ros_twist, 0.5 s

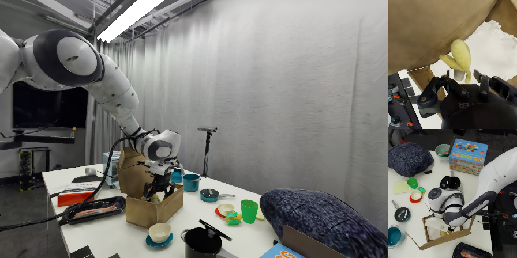R 590 203 62, -11 17 -98, 95 -26 -15, 73. Camera 182 -407 444, 72 69 -4, 69 -72 4

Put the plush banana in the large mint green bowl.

twist: {linear: {x: 0.000, y: -0.001, z: -0.001}, angular: {x: 0.00, y: 0.01, z: -0.01}}
gripper: {position: 0.004}
